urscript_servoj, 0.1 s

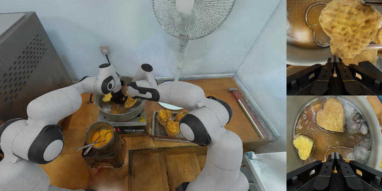R joints 13 24 16 -100 7 144 10, 641 -1 386, 23 33 -92, -50 -77 -40, 2. L joints -17 15 -8 -104 -10 115 -60, 533 77 389, -14 -15 -98, -9 -98 16, 1. Camera -58 -64 1201, 63 -2 -77, -6 -100 -3
servoj([0.2355, 0.4165, 0.2864, -1.7436, 0.1237, 2.5120, 0.1798]) # right
rq_move(250) # right
servoj([-0.2948, 0.2597, -0.1482, -1.8196, -0.1742, 2.0055, -1.0445]) # left
rq_move(251) # left

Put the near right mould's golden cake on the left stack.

servoj([0.0961, 0.3721, 0.3539, -1.7537, 0.2503, 2.3695, -0.0914]) # right
rq_move(255) # right
servoj([-0.3765, 0.2934, -0.1718, -1.7976, -0.1955, 2.1754, -1.2558]) # left
rq_move(254) # left
